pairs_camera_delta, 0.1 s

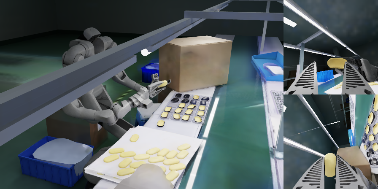R 123 -57 1817, 78 -46 43, 9 76 64, 35. L 141 -80 1892, 17 -12 -98, -96 20 -19, 87. Camera 803, 0 -94 -34

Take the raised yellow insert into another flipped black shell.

R: position x=+6 y=-14 z=+9 rotation rx=+4.1 ry=-3.7 rz=+1.5 grip=-10 | L: position x=-11 y=-7 z=-16 rotation rx=-2.2 ry=+1.6 rz=-0.1 grip=+1
